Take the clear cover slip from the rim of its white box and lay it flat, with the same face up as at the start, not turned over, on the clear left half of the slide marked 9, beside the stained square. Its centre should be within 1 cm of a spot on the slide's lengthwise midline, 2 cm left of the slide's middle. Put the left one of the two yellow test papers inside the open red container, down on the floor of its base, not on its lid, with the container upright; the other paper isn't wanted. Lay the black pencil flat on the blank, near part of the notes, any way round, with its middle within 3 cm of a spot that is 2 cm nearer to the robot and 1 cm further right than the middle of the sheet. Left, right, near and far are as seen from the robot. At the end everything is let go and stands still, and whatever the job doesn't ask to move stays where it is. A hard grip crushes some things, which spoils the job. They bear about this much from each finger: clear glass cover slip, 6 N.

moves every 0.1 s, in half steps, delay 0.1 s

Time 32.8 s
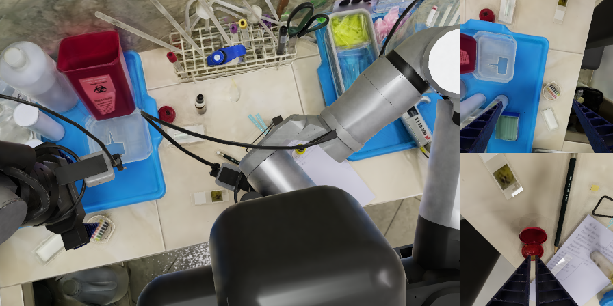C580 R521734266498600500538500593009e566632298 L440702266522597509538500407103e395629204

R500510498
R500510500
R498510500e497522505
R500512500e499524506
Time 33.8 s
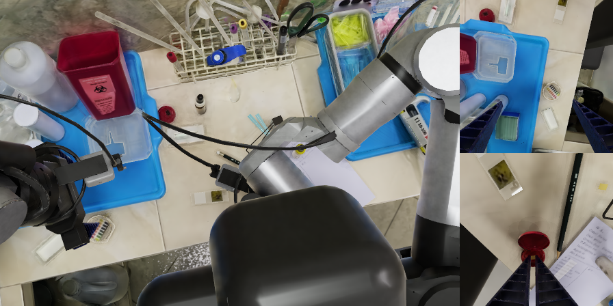C580 R521737266498600500538501592010e566636299 L440702266522597509538500407103e395629204

R498500502500500500505
hold
hold
hold
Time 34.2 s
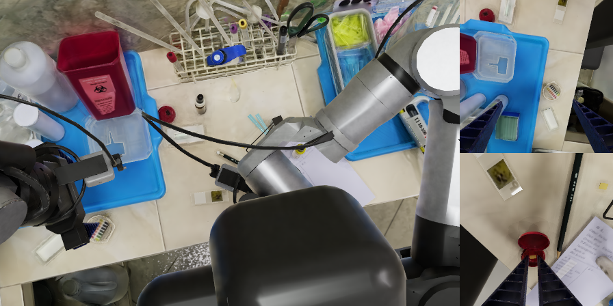C580 R521737266498600500539500592015e565636299 L440702266522597509538500407103e395629204

R502470500
R502440498
R485432513505500505500
R470440524506502509500
R455464538506506511505
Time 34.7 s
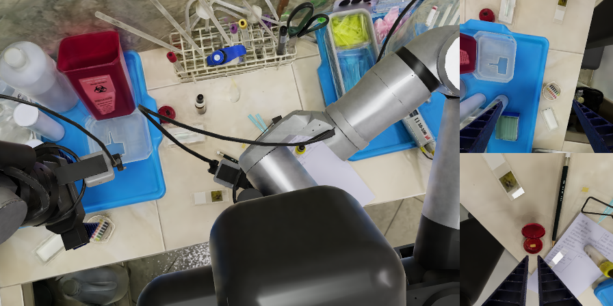C580 R520727267497600501539500592015e568630297 L440702266522597509538500407103e395629204

R445484546505508513505
R443494545505506513500
R464498527505504507500
R467508530503504505500
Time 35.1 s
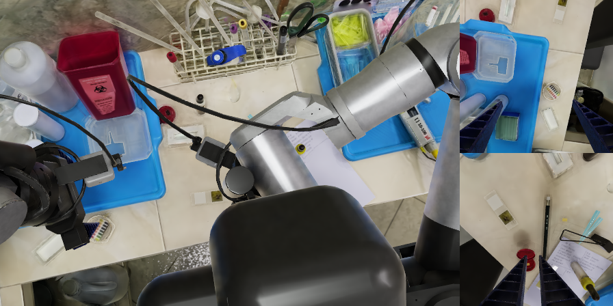C580 R510723275488599506543500590020e569628297 L440702266522597509538500407103e395629204

R461514539503504507500
R465516540501504504500
R473514531502502502500
R484510517
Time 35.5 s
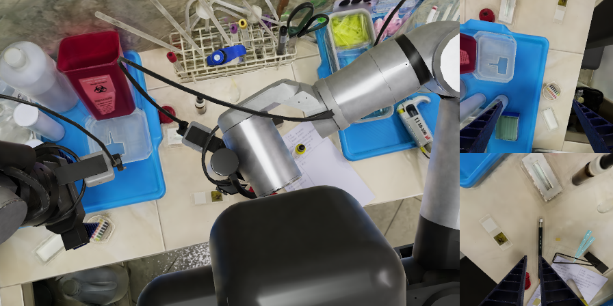C580 R502725283485598508545500589020e567630298 L440702266522597509538500407103e395629204

R494516509
R496520509
R498522510500500502500
R498518508
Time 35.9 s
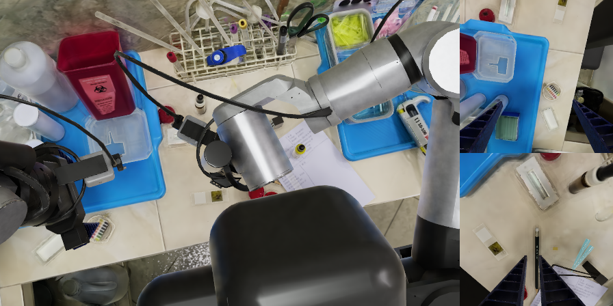C580 R500727286484598509546500589020e565632298 L440702266522597509538500407103e395629204

R503516507
R501512506
R499512504
R499512504
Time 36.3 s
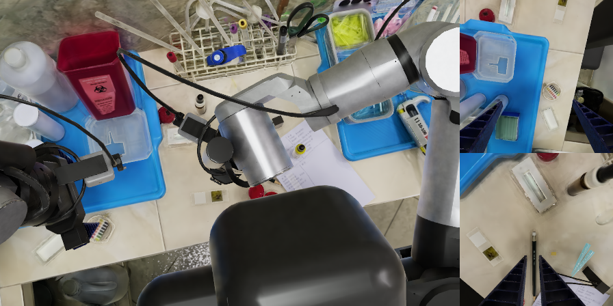C580 R500730287483598509546500589020e566634299 L440702266522597509538500407103e395629204

R499512504
R500510502
R500506500
R502504500
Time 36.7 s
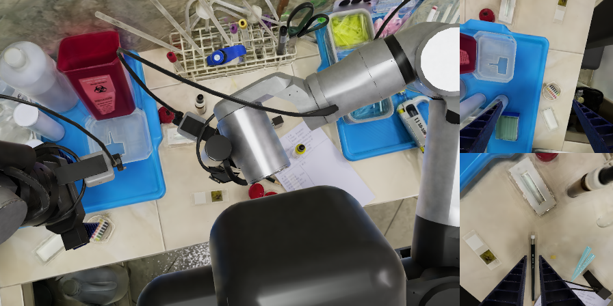C580 R499731288483598509546500589020e565635299 L440702266522597509538500407103e395629204

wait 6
R500520498
R501540496
R505536495
R502522498
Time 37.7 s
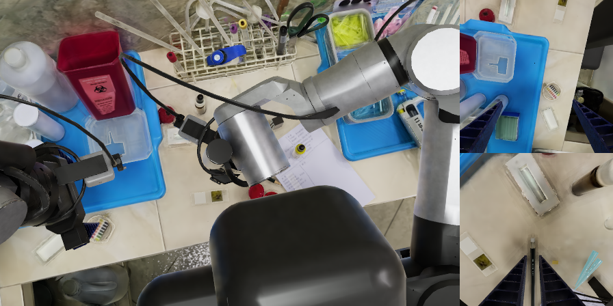C580 R499736288483598509545500589020e564638300 L440702266522597509538500407103e395629204

R500510500
hold
R500500498500502500481
R500500498500502500481
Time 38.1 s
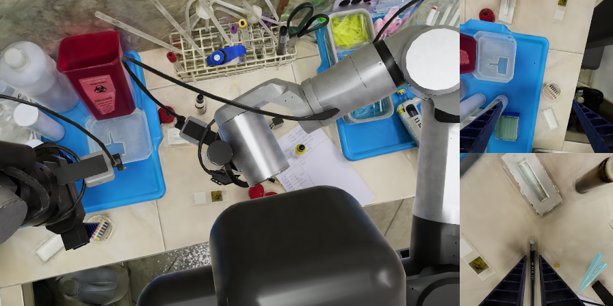C580 R500738288483598509546500589014e564639300 L440702266522597509538500407103e395629204

R500500498500500500493
R502500498500500500495
R502500498500500500495
R500500500500500500495
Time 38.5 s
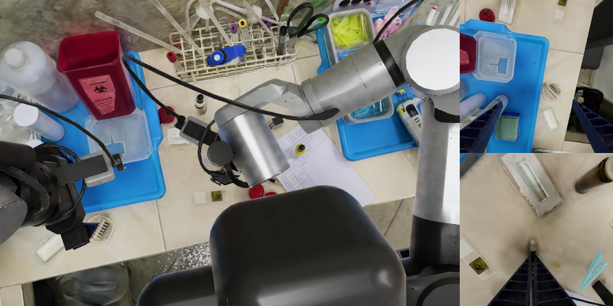C580 R500738288483598509546500589007e564639300 L440702266522597509538500407103e395629204

R496498499
R490496500
R488484499
R492472500
R493460503e509488498
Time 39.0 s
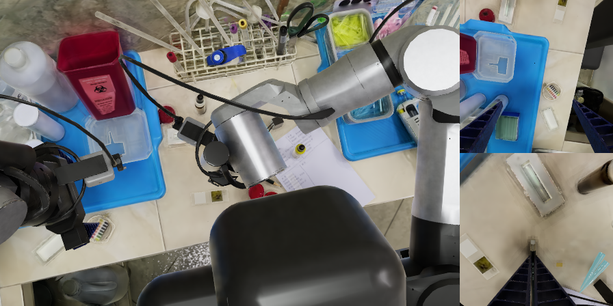C580 R499737287483598508546501589007e563638300 L440702266522597509538500407103e395629204

R498454502e511484496
R496472499
R496488501
hold
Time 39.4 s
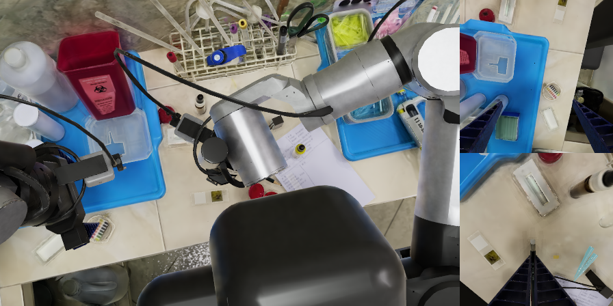C580 R498731287483598508546500589007e564636299 L440702266522597509538500407103e395629204

R498496502
hold
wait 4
R529472498500514498495
R558444496501526496495
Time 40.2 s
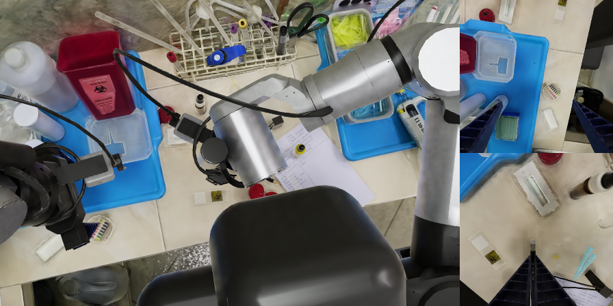C580 R499729287484598509548500588007e566635299 L440702266522597509538500407103e395629204

R566450500503524496495
R566466500504522499495
R568474498502524498495
R539484498500512498495
